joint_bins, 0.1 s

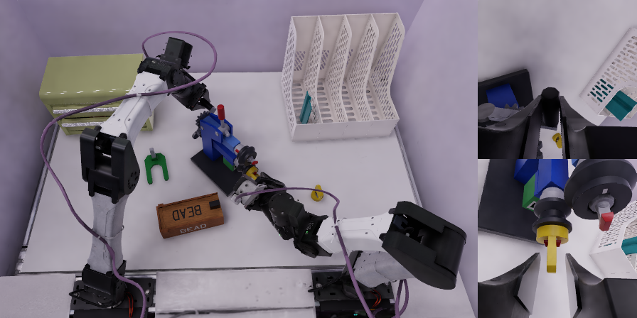R joints 58 77 19 42 30 -35, 263 -73 113, 86 44 -25, 49 -57 67, 30. L joints -20 128 123 -54 4 -66, 501 78 155, 47 -24 -85, 57 -65 50, 19. Camera -165 16 952, 51 -4 -86, -4 -100 2

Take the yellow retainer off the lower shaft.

127 126 128 125 127 129 84 128 128 128 128 128 128 0
